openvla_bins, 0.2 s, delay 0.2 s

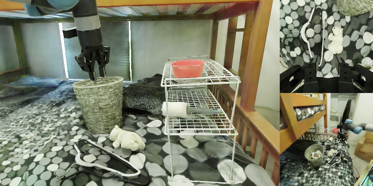R -149 -67 673, 8 87 48, 60 -42 68, 34. Camera 511, -1 -95 -30

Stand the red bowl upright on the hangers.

161 106 115 125 116 118 101
